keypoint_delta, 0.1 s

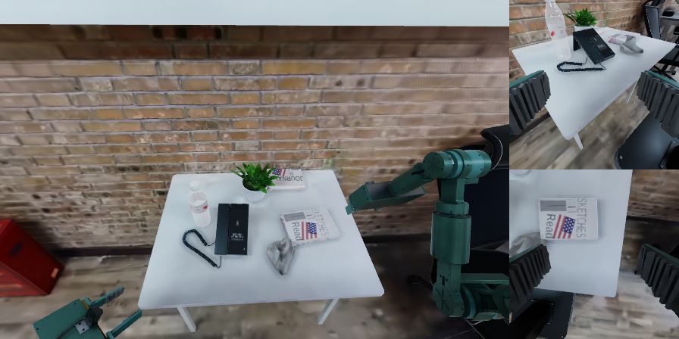R 332 579 459, -7 92 38, 98 0 18, 80. L -321 679 222, 60 35 72, 77 0 -63, 80. Base. Head 0 43. Camera 845, 1 68 73, 100 -1 0

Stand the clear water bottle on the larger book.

R500500500500499500500500500 L500500500500500500500500500 B510499499
